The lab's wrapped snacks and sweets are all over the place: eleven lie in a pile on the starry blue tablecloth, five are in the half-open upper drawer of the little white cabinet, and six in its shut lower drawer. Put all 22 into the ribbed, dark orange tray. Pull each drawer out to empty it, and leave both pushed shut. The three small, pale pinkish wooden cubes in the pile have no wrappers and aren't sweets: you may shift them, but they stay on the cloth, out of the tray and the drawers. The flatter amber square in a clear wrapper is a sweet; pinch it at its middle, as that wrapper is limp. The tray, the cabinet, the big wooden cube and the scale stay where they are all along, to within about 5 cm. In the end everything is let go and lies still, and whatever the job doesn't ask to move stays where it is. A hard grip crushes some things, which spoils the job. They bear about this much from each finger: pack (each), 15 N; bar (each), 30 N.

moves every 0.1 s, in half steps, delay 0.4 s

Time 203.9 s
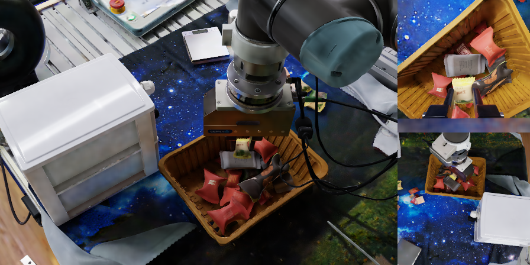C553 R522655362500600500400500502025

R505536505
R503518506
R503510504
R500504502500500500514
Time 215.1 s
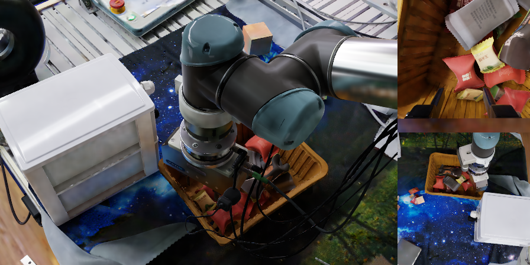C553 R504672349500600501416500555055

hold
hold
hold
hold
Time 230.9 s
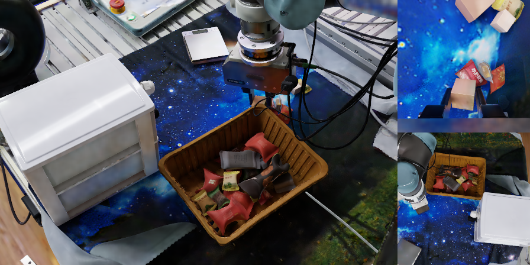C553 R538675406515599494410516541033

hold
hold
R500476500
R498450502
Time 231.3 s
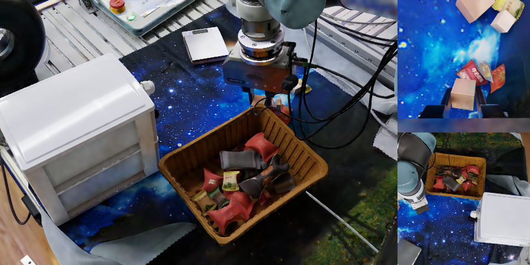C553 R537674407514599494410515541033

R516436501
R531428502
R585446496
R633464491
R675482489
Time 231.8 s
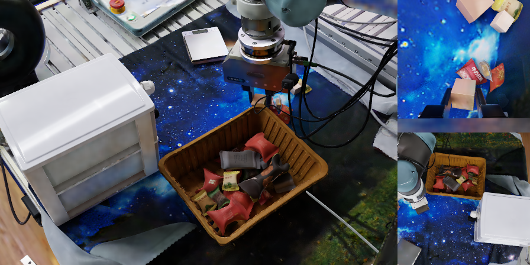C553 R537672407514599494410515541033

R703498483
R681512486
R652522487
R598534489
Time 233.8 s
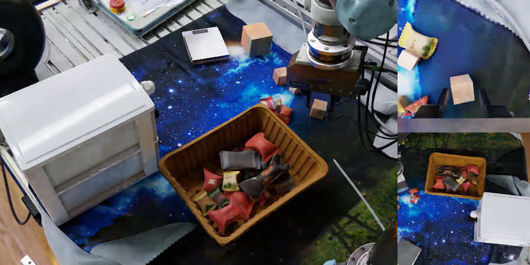C553 R571674404514599494410515541043

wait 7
R496470501
R493442503
R478416502503498504500
R465402501504498509500
R429422491507496517495
R397448481510494522495
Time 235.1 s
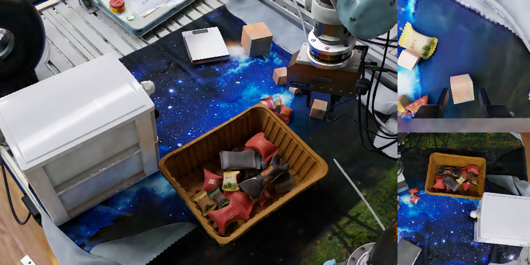C553 R571673404514599494410515541043

R388480477510494522492
R388504477510494522493
R419518483507496515495
R451522489504496509500
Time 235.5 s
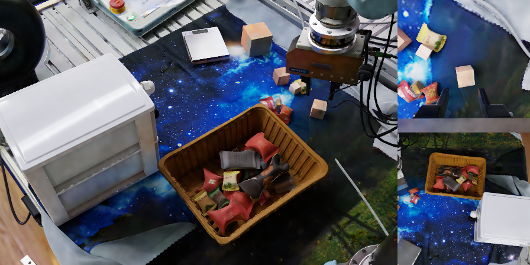C553 R569664404512599495410513541042

R475518495501498506500
R489512496
R493508497
R498506498
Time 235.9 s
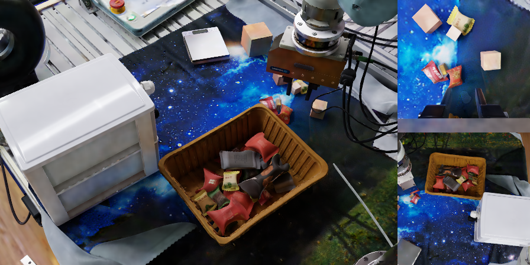C553 R555662402502600500408502539033

R498504498
R500504500
R500504500
hold
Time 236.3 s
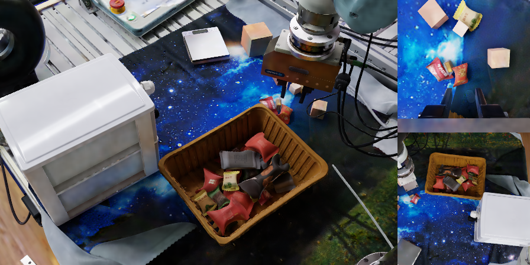C553 R553664401500600501408500538033

hold
R500534500
R500566500
R500584500
R500594500
R500572500
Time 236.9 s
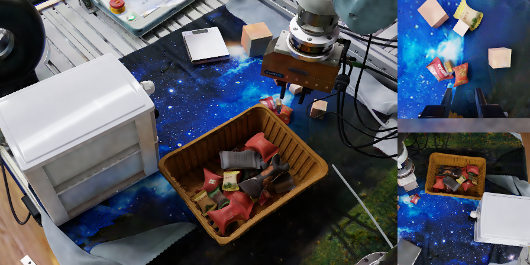C553 R553664401500600500408500538033

R500550500
R500528500
R500514500
R500506500
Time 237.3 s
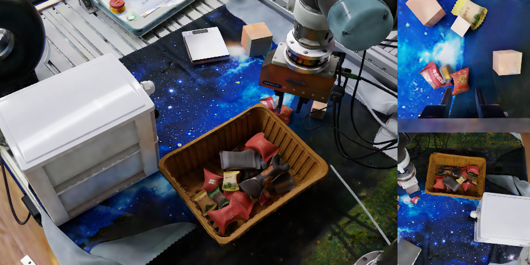C553 R553673401500600500408500538033

hold
R500500500500500500494
R500498500500500500494
R500498500500500500488
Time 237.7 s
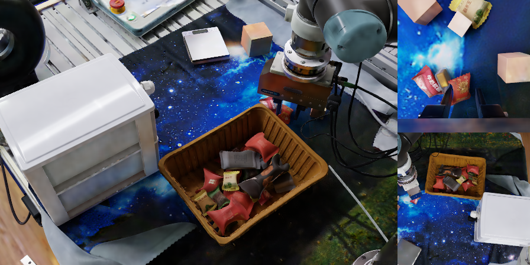C553 R553678401500600500407500538033

R500498500500500500488
R500498500500500500488
R500498500500500500489
R500498500500500500490
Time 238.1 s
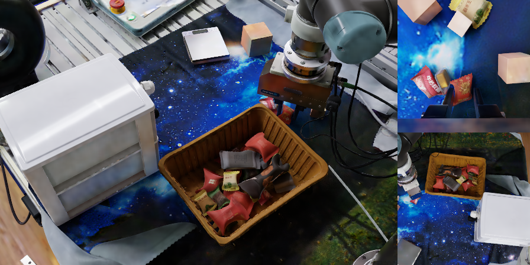C553 R553678401500600500407500538026

R500498500500500500494
R500498500502500500494
R500498500502500500494
R500498502502500500504
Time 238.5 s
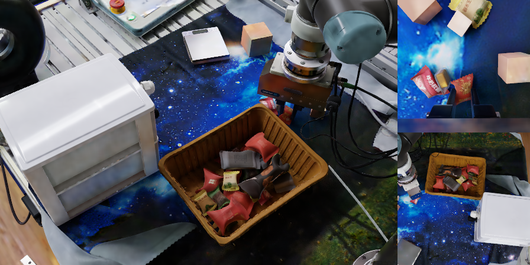C553 R553678401500600500407500538019

hold
hold
hold
hold
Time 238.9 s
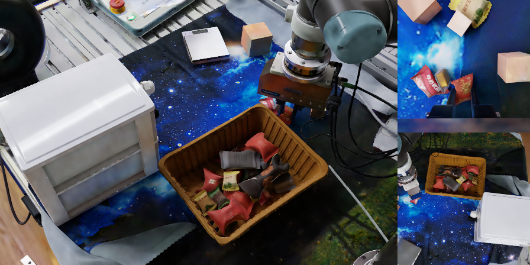C553 R553678401500600500408500538019

R500470498
R500438498
R498400498498494500500
R496368499500488500500
R485342485500474500500
R472324473500462500500
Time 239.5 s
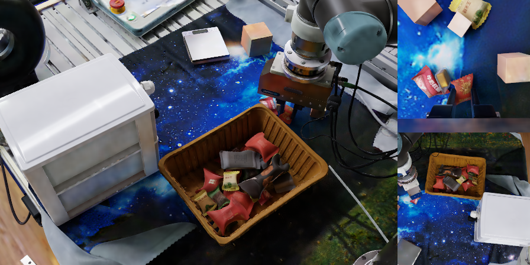C553 R553677401500600501408500538019

R437352435500450500500
R406386402500440500500
R372446364500436500500
R347496338500434500500
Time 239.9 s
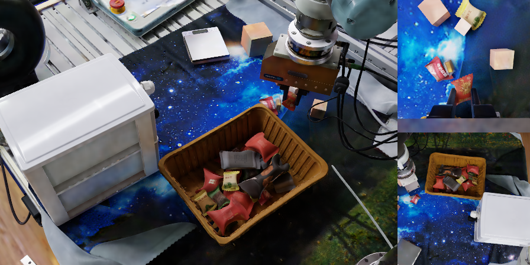C553 R552663401500600501406500534019

R339524329500436500500
R338540324498438500500
R340542327500442500500
R343542331500446500500
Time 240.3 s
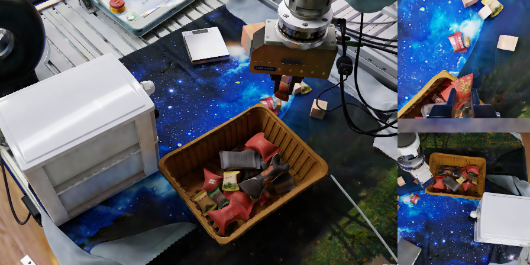C553 R542649391500600501401500511019

R354548343500452500500
R364558353498456500500
R402576391498466500500
R433590425498474500500
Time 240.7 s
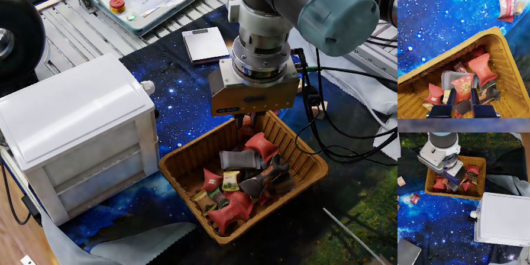C553 R522653370500600501401500485019

R468586463498482500500
R495580493500490500500
R505558503500494500500
R507538505
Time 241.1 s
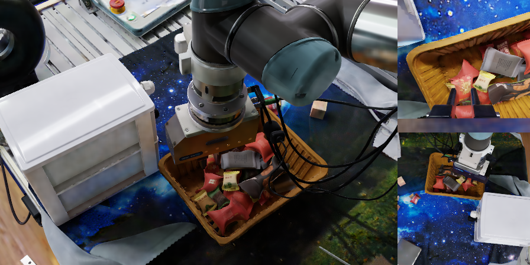C553 R506659353500600501406500467019

R507522505
R505512503
R503506504500500498514
R502502502500500498512
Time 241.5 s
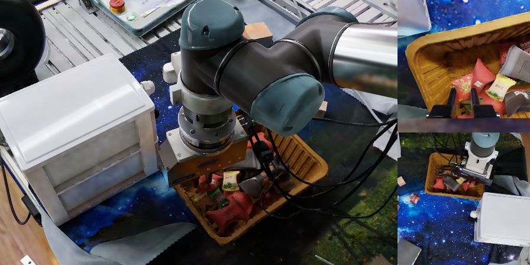C553 R503668350499600501408500462019

R500500502500500500509
hold
hold
hold
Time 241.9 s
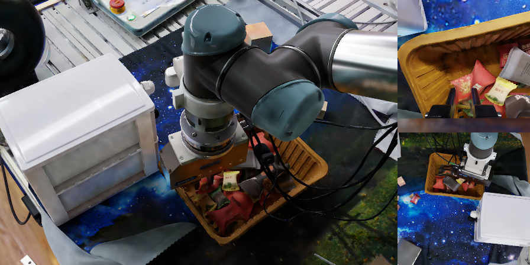C553 R504670351500600501408500461025

hold
hold
hold
hold
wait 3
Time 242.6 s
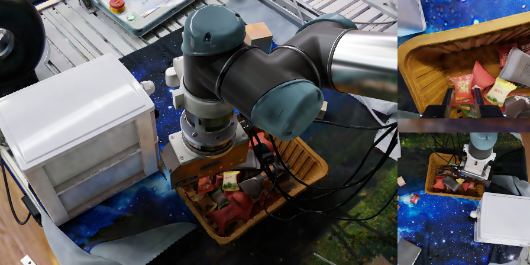C553 R504671351500600501408500461030

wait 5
R500470500498498498500
R502438500
R510414510500486498500
R518398521500476500500
R549416562500458500505
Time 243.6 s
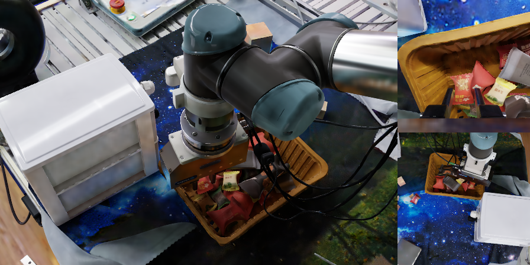C553 R504670351499600501408500461030

R578440599500442500505
R611466642500428500500
R635486672500420500500
R645498684500410500500
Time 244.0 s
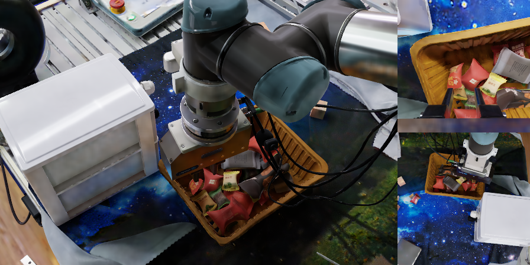C553 R505662352500600500410500457030

R650502689500402500500
R648504687500400500500
R648504687500400500500
R642512678500408500500
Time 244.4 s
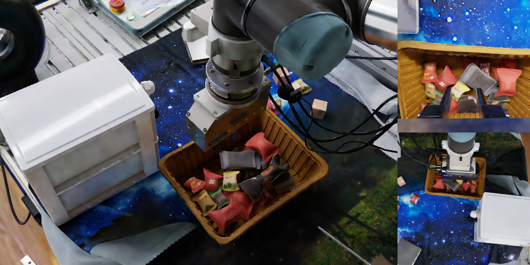C553 R514656364500600501422500437034

R637518671500414500500
R608534636500430500500
R581544601500444502500
R546544558500464502500
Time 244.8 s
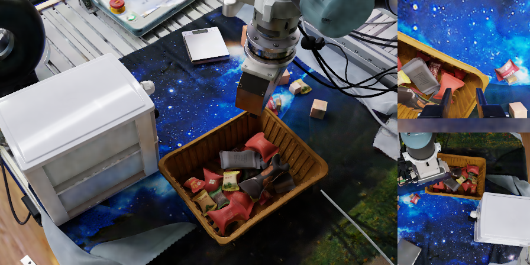C553 R534656390500600500458500409034

R521540524500478500500
R508528509500488500500
R502522498498494500500
R500514498
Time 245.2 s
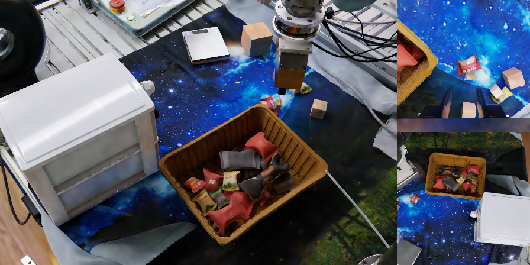C553 R548660407500600500488500401034

R500508498
R500506498
R500504498
R500504498
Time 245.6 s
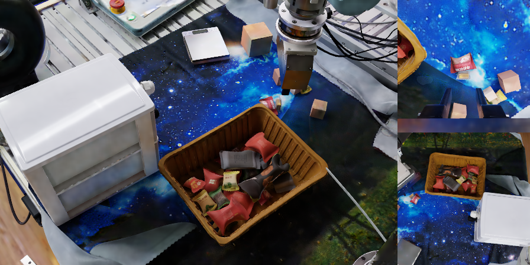C553 R549663409499600500495500400034

hold
hold
R500534500
R500564500
R500584500
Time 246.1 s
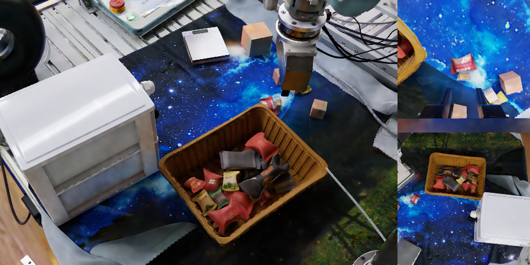C553 R549664409499600500495500400034

R500594500
R500572500
R500550500
R500528500
